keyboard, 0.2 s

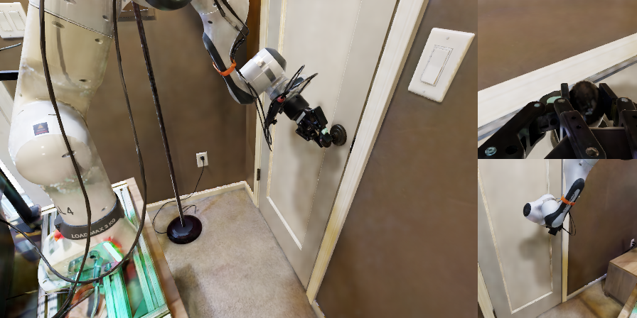R 258 398 633, 58 51 -63, -19 84 50, 36. Camera 1285, -1 59 81, 100 1 0

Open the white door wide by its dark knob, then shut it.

> a7 s2 k4 e1 l1 x36
